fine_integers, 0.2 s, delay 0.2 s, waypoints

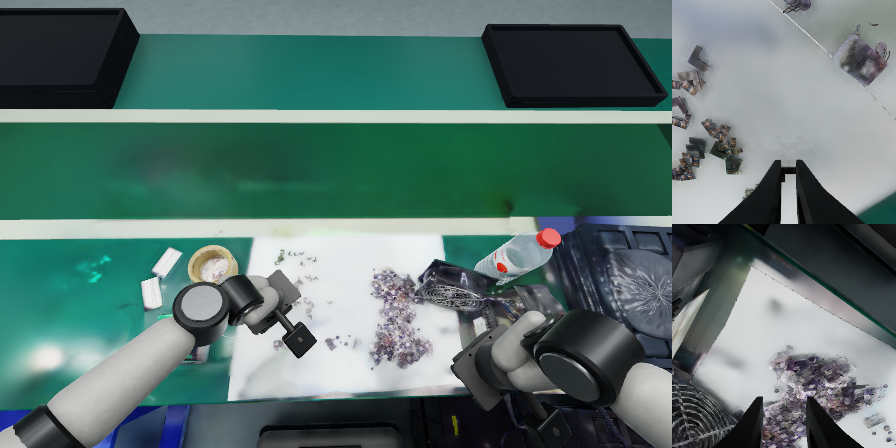R 378 -222 122, 0 0 -100, -55 83 0, 22. L 487 109 32, -1 0 -100, -66 75 0, 7. Camera 377 3 666, 43 -3 -90, -2 -100 2
37806,-22226,12218,9062,-30045,-55,2186,48727,10899,3237,11105,-29294,12,744

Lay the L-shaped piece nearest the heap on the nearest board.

37835,-22205,12216,9084,-30049,49,2289,44746,10471,4229,11308,-29327,-64,158
